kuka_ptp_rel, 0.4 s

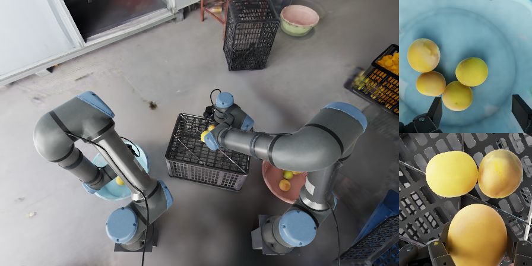R joints -48 -111 -113 -46 90 -8, 489 -65 374, 0 0 -100, 75 -66 0, 60. L joints -46 -131 -141 1 90 83, 357 481 180, 0 0 -100, -64 -77 0, 80. Camera -109 44 1409, 51 0 -86, 2 -100 1

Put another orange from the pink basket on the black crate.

R: PTP_REL {A1 0.04, A2 -3.48, A3 -1.51, A4 5.04, A5 -0.01, A6 0.04}
R: GRIP(21.3)
L: PTP_REL {A1 -0.13, A2 -15.32, A3 4.45, A4 10.88, A5 -0.01, A6 -0.17}
L: GRIP(80.2)
